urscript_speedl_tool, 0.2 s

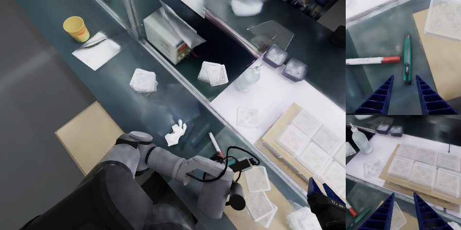R 455 512 -75, 35 61 71, 90 -1 -43, 39. L 209 686 -37, 40 91 15, 35 0 -94, 45. Camera 751, 0 96 28, 100 0 0

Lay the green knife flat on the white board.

speedl(in_tool([0.000, 0.000, 0.000, 0.00, 0.00, 0.00]), a=5) # right
rq_move(156) # right
speedl(in_tool([-0.014, 0.014, -0.003, 0.00, 0.00, 0.02]), a=5) # left
rq_move(147) # left
